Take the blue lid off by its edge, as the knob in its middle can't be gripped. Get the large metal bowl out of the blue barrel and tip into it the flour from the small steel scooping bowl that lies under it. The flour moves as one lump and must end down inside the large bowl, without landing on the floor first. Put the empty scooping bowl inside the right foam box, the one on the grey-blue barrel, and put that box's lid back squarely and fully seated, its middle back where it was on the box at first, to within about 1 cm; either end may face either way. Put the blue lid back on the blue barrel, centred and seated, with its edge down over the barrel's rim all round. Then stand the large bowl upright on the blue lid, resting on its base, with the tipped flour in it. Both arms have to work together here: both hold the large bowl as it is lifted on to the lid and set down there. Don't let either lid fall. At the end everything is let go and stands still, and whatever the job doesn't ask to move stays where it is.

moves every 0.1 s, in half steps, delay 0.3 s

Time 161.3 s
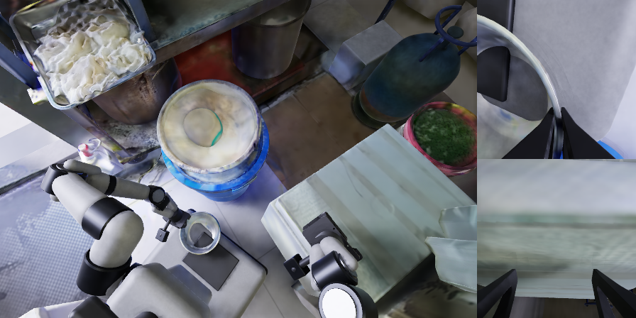C572 R557653251546587520446509584068e515593158 L441772265518592466415532541006e385655288

R502512499
R500514497
R502514499
R500512497
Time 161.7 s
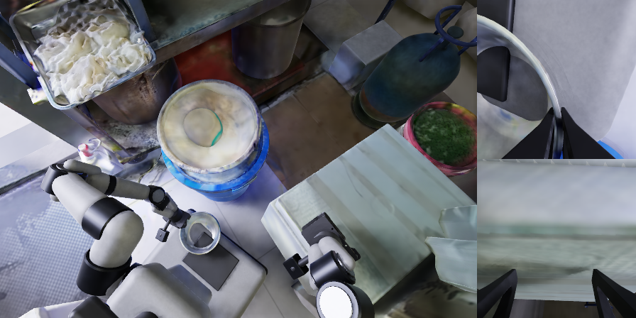C572 R557655251546587519446509584068e515593158 L441772265518592466415532541006e385655288

R500516497
R500500500500500500500
R500500500
hold
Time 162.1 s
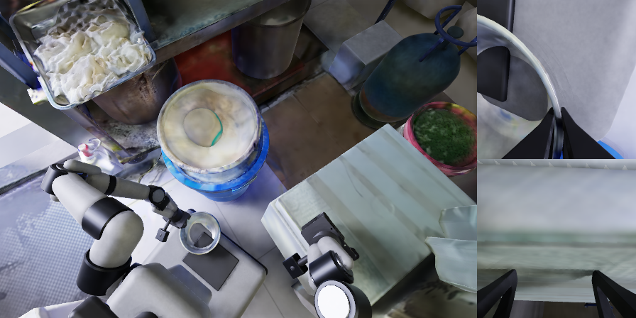C572 R557656251546586520447509584068e515593158 L441772265518592466415532541006e385655288

hold
L500472500
R500504500 L500450500
R500504500501500502500 L500440497
R502504499 L504462505
L508468501
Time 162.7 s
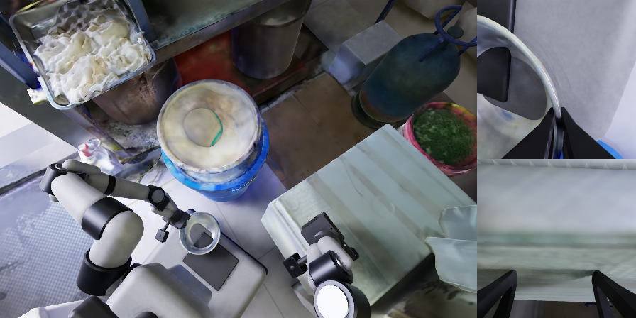C572 R557656251546586520447509584068e515594158 L440769264517592466415531542006e384652288

R500504500 L506468495
R500504500 L508464491
R500504500 L506470498
R500504500 L506474498
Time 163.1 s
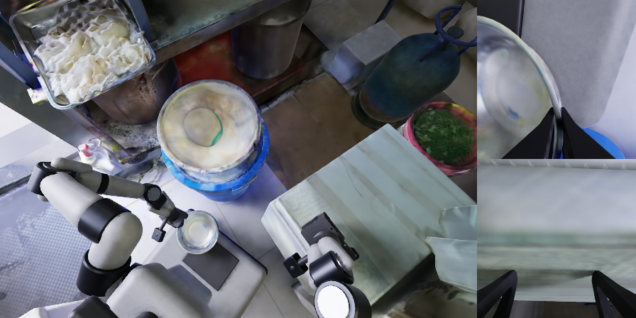C572 R557656251546586521447508584068e515594158 L440763265516593467415530542006e382646287

R499504498 L508478497
R499504498 L508478494
R499504498 L508478494
R499506498 L508478494
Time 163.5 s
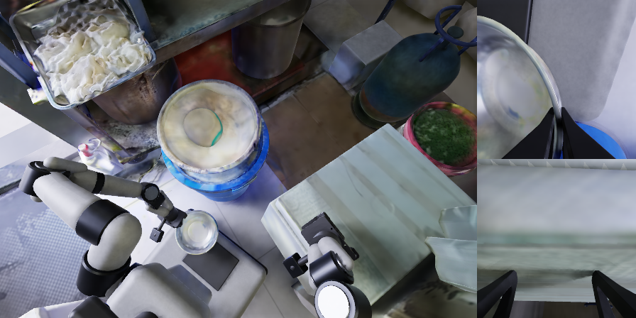C572 R557656251546586521446508584068e515594158 L440759265516593467415530542006e381643286

R499506498 L509482496
R499504498 L508488497
R499504498 L506490495
R499504498 L508492494
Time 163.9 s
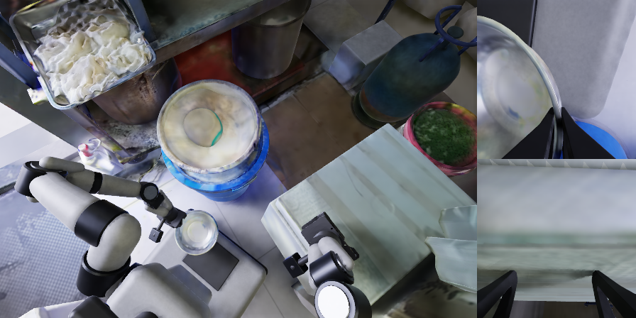C572 R557656252546586521447507584068e515594158 L440756265516593467415530542006e381641285

R499504498 L508492494
R499504498 L508492494
R499504498 L506494495
R499504498 L503496498
R499504498 L503498498
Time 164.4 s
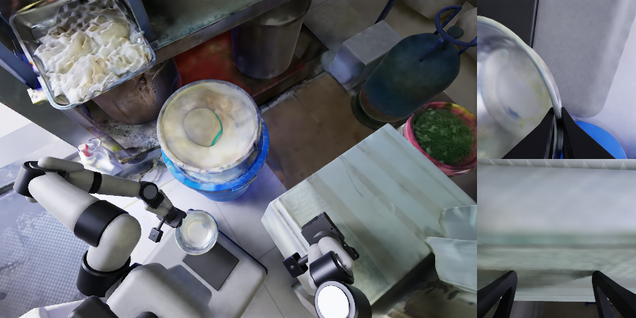C572 R557656252546586521447507584068e515594158 L440756265517593466415531542006e381640285

R500504497
R500504497
R499504498
R510506507 L512470503497500500495
R522506516 L522442506494500499495
R527510522 L529430511496502498495
R528510524 L525434519497502500495
R528510524 L523434520497500500495
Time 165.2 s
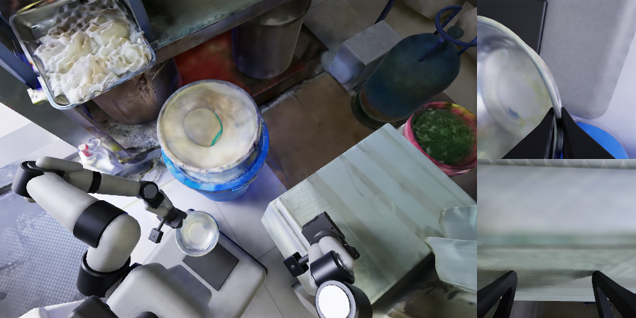C572 R559656253545586522446507584068e516593159 L442750263517591462415533540006e381638284

R525510523 L525432516497500500495
R524510522 L525432516497500500495
R525510523 L525434516496502501495
R525510523 L525434516496502498495
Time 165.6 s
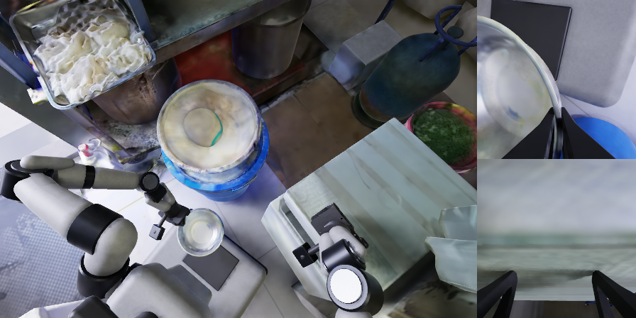C572 R565657258546586522447507584068e519593165 L448736265518589458415536539006e380631283

R525510523 L525432513496500498495
R525510523 L524432512496500501495
R525510523 L524432515497502500495
R527510522 L525432516496502498495
